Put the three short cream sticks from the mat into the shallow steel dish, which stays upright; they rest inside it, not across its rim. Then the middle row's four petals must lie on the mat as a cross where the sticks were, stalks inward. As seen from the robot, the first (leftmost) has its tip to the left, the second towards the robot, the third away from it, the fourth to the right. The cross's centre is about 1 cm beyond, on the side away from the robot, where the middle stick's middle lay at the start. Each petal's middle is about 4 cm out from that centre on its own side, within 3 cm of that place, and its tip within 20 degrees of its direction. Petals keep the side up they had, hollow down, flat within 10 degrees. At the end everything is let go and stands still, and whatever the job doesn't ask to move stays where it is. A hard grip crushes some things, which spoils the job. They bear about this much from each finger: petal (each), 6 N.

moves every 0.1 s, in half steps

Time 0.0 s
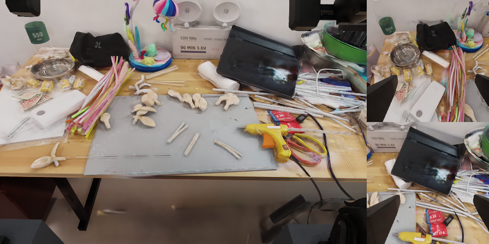C543 R565544373500566575600499500086 L412540374502563578600501497087

L508504503498502500500
L531518511494508499500
L562538521488514497500
L596560527482520496500
L622576523478526498500
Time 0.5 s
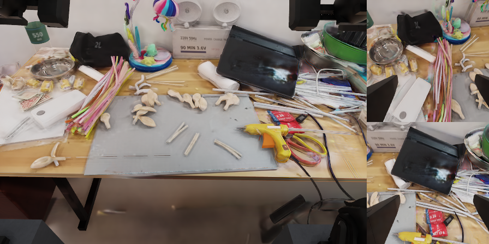C543 R565544373500566575600499500086 L427549378511570571599498486086

L646590512476530499500
L664600494474532501500
L672608472471534505500
L668612452473534509500
L658610435477532512500
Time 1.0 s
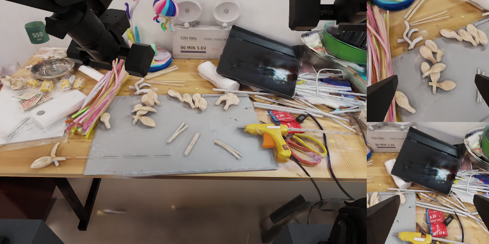C543 R565544373500566575600499500086 L467575371525585547591496459086

L641606423480530514500
L618594416482526514500
L593580422487522513500
L565558437491516509500
L538536462495510506500
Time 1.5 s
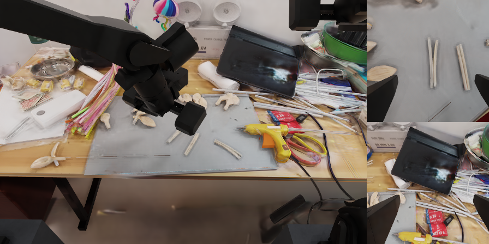C543 R565544373500566575600499500086 L490594354523592532582499443086

L514514485
L502502498
hold
hold
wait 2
L501508506500498500460
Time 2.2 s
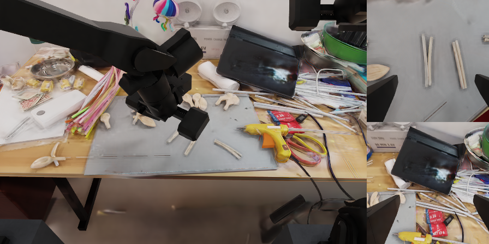C543 R565544373500566575600499500086 L492597352523592531582499442079

L502520514500498500460
L504524519500498500460
L504526517500498500478
L502526516
L502526516
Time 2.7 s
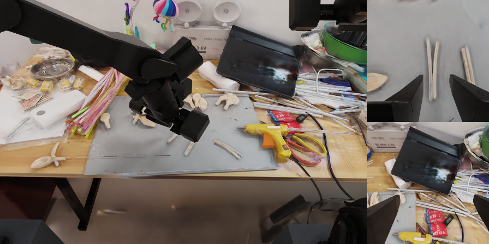C543 R565544373500566575600499500086 L493602356522592532583499444028

L503520512
L505518509
L505520509
L507520509
L505516507
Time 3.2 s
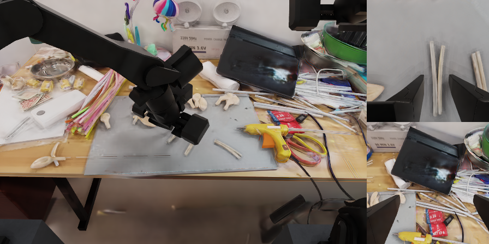C543 R565544373500566575600499500086 L493607358522592531583500444027

L504510502
L502506502
L500504500500500500478
L502502500500500500478
L500502500500500500491
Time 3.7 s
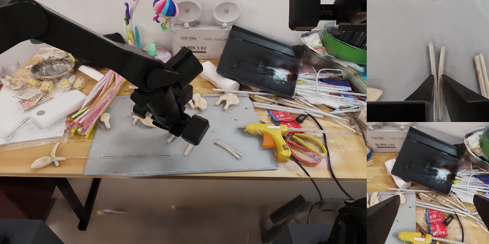C543 R565544373500566575600499500086 L494608359522592532583500444007

hold
hold
hold
L489468507
L478436516
L473416523
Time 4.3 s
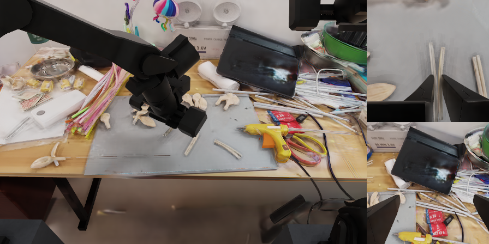C543 R565544373500566575600499500086 L491601361522592531583499444007

L471418523
L472420519500500500505
L470418521
L483450512
L493482505
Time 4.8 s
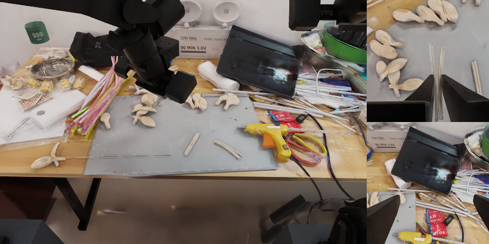C543 R565544373500566575600499500086 L485584365522592531583499444007

hold
hold
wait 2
L495498511500498500500
L478498538500492500500
L452498573502482498500
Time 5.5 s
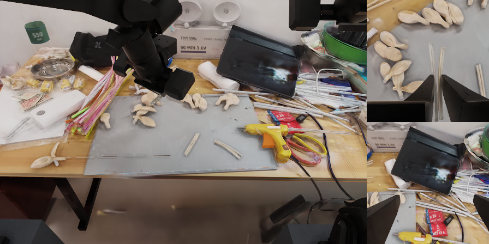C543 R565544373500566575600499500086 L483584370521592532585499447006

L424496604502474498500
L392496627504468498500
L362496642504464498500
L328500642504460498500
L304502634506458499500
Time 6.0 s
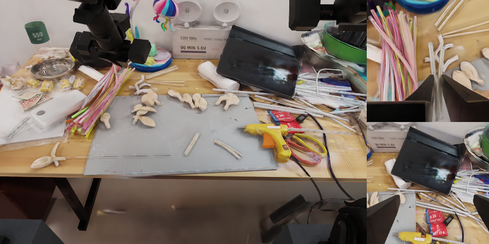C543 R565544373500566575600499500086 L450584403511591540597499476006

L282504615506458499500
L273504592506460501500
L276504566506462501500
L292506542506466501500
L322506523504470500500
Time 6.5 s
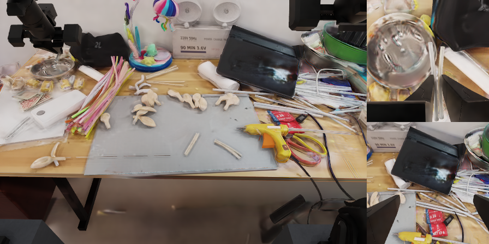C543 R565544373500566575600499500086 L396586422496589546600499509006

L366506508502478502500
L421502501502488502500
L472500501
L496500502
hold
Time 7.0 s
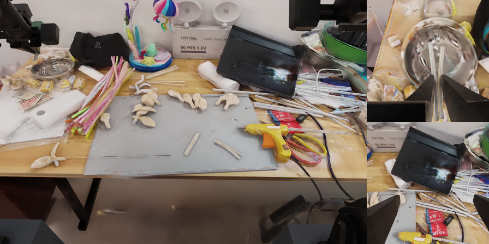C543 R565544373500566575600499500086 L382587423492588547599500517006

hold
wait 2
L495510506
L493520511
L490524515502498500500
L490524515
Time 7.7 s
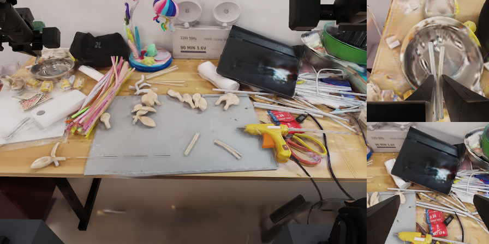C543 R565544373500566575600499500086 L381591425492588547599500517006

L490522515504498500500
L490522515
L492522515
L490524515
L490522515504498500500
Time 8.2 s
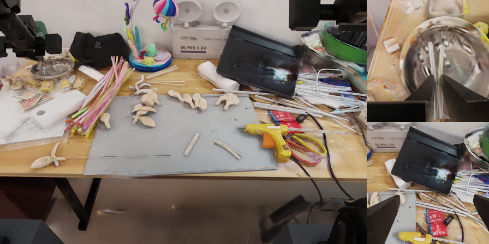C543 R565544373500566575600499500086 L378597428491587548598500518006

L492524515
L494524515
L496524516
L496524516
L497518512
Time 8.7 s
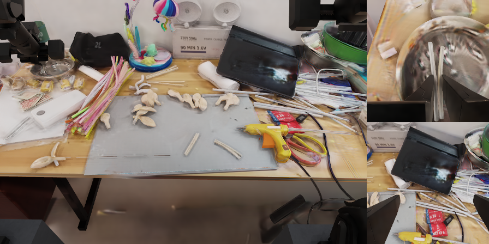C543 R565544373500566575600499500086 L377603432491587549598500518006

L499514510
L499510508
L499506508
L498504504
L498502502500500500514
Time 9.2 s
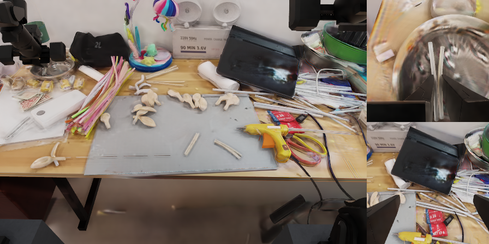C543 R565544373500566575600499500086 L377606433491587549598500518006

L500500500500500500510
L500500500500500500506
hold
hold
hold
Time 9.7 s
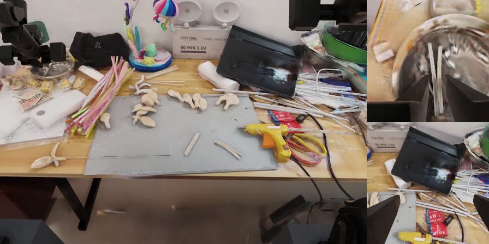C543 R565544373500566575600499500086 L377606433491587549598500518017

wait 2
L504464482500500500512
L508430463500500500512
L509410455500500500506
L511410455
L509414453
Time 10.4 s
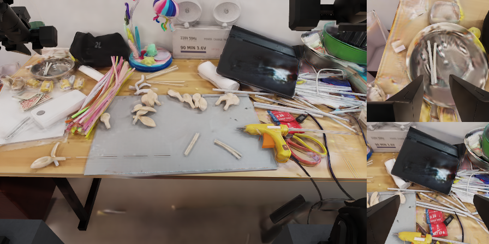C543 R565544373500566575600499500086 L378590426491587549598500519028

L509412455
L509412455
L509412453
L507446473
L501482492
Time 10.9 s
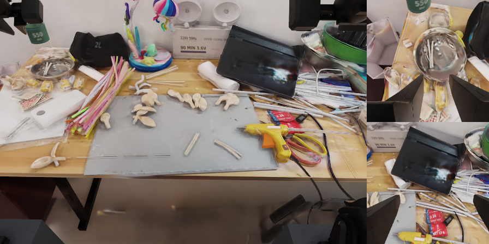C543 R565544373500566575600499500086 L380569416491586550598500519028

hold
hold
hold
hold
L510502501
L542508505500504500500
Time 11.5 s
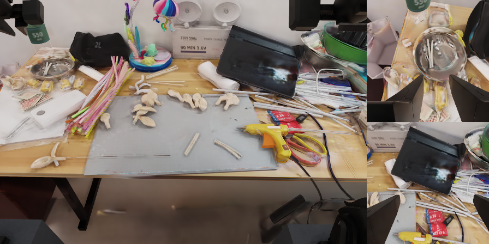C543 R565544373500566575600499500086 L380570416491587549598499519028

L584516507498510498500
L624524507496514498500
L659532501494518497500
L687538486494522497500
L709542468492524497500
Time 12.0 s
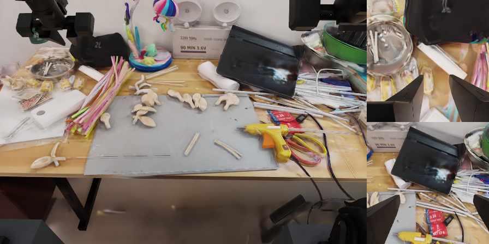C543 R565544373500566575600499500086 L413576416499588547600498505028

L717546445492526497500
L720546421494528497500
L714548397494528499500
L699548375494528501500
L678548358494528501500
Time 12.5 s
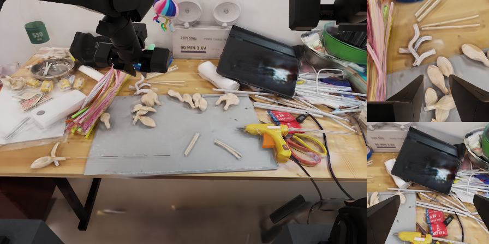C543 R565544373500566575600499500086 L471589390511591539598497478028

L655546352496526502500
L629542351498524502500
L602536356498522504500
L576532372498520502500
L554526395500516502500
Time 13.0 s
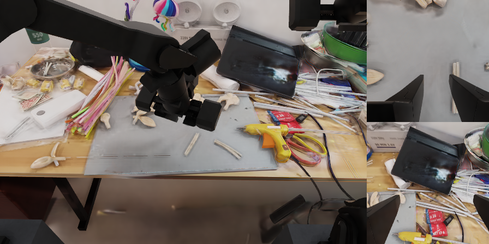C543 R565544373500566575600499500086 L498598354516592534591499460028

L535520421500512502500
L517510454500506502500
L506504483
hold
hold
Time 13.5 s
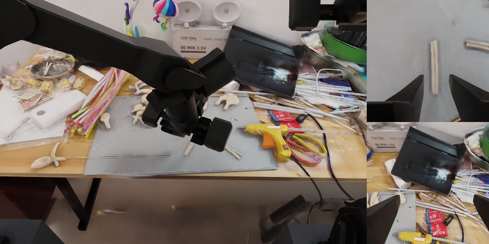C543 R565544373500566575600499500086 L502600346517593534590499456028

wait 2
L502510504
L505522507
L507528509500498500500
L505524507
L503520506
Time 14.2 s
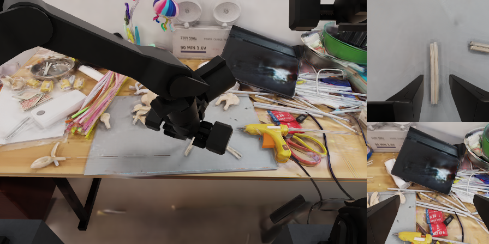C543 R565544373500566575600499500086 L503604348517592534590499456028

L503522508
L503522506
L503516506
L502510504
L500508502
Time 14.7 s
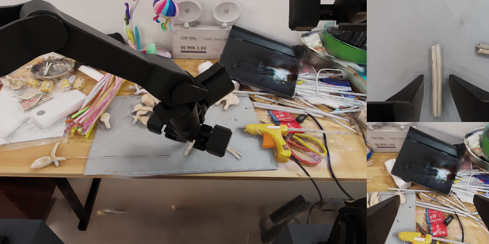C543 R565544373500566575600499500086 L503608349517592534590499457028

L502502500500500500478
L500504498500500500478
L500502500500500500490
hold
hold
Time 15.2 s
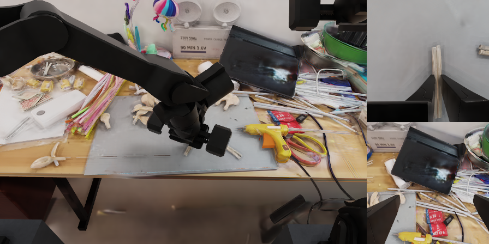C543 R565544373500566575600499500086 L503608350517592535590499457005

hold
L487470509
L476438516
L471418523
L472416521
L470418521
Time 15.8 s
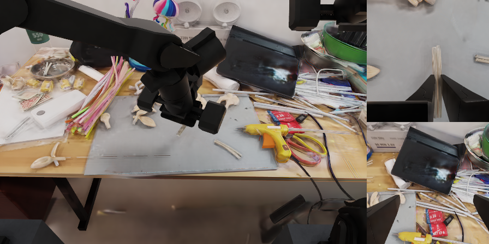C543 R565544373500566575600499500086 L498593354517592534590499457002

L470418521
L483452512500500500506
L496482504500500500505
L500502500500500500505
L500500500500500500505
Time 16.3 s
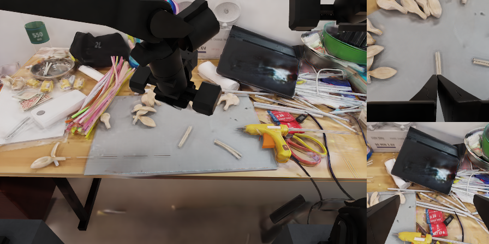C543 R565544373500566575600499500086 L495585356517593534590499457001

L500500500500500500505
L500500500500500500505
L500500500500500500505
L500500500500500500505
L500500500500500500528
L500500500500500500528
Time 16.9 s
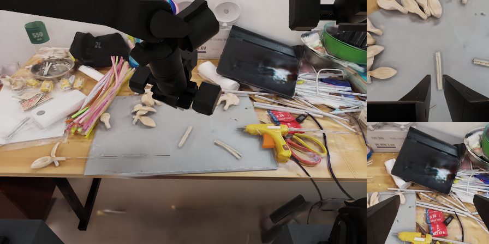C543 R565544373500566575600499500086 L495585356517593534590499457022

L500500500500500500515
hold
hold
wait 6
L504518496
L515560490500496500500
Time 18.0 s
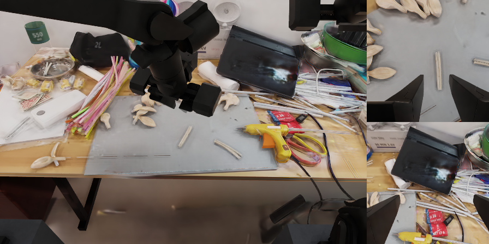C543 R565544373500566575600499500086 L495586356517592534590499457028

L518594480500492500500
L512584479500492500500
L505540490
L502508498
hold
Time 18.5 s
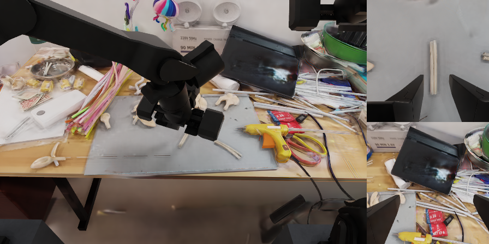C543 R565544373500566575600499500086 L498600352516592535592499461028

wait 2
L502510504
L503522508
L503528510
L501522508
L503520506
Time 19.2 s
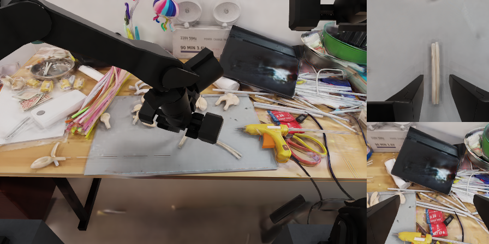C543 R565544373500566575600499500086 L498605354516592535592499461028

L505522507
L505520507
L501518506
L502510504
L502506502
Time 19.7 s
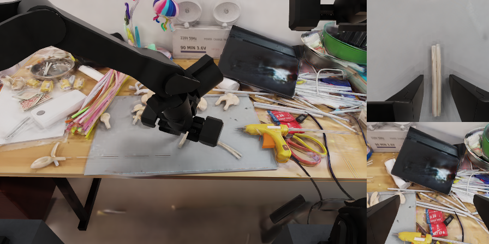C543 R565544373500566575600499500086 L499608356516592535592499461028

L500502500500502500478
L500502500500502500478
L502502500500500500491
hold
hold
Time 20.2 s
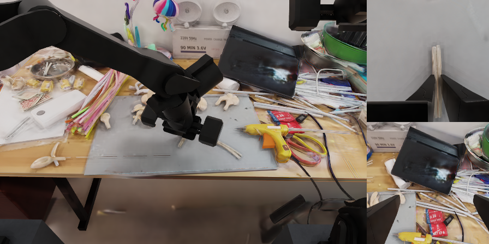C543 R565544373500566575600499500086 L499608356516592535592499461005

hold
L487470507
L476438516
L469418523
L471414523
L472416521
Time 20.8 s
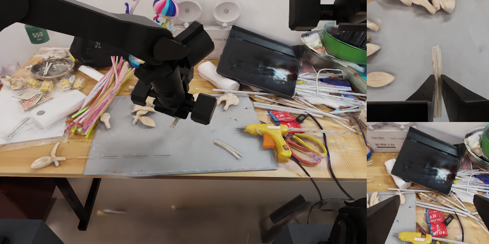C543 R565544373500566575600499500086 L494595359516592535592499461005

L470418521
L483448512
L493482505
hold
hold
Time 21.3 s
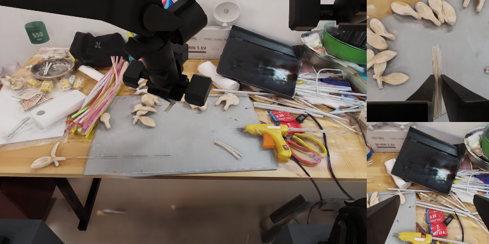C543 R565544373500566575600499500086 L491585362516592535592499460005

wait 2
L495498510
L482498534500494500500
L458498570502488498500
L431498601504482498500
L406498623504478498500
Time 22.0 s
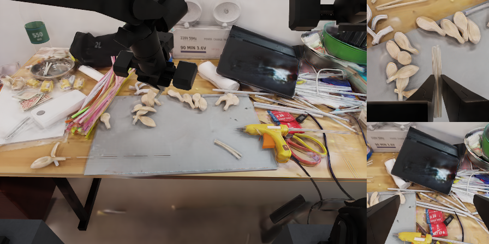C543 R565544373500566575600499500086 L481585377514592537595498469005

L378498638504474498500
L348500642506472499500
L322502638506470499500
L299502627508468499500
L283502609508468501500
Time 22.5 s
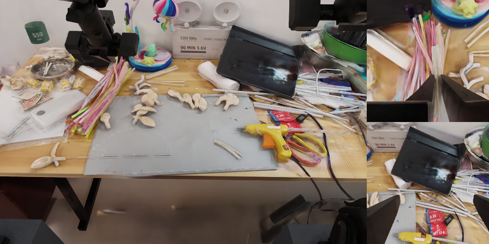C543 R565544373500566575600499500086 L439585411504589545600498495005

L280504585508470503500
L286504561508472503500
L303502539508476503500
L333502522506480503500
L374504508502486502500
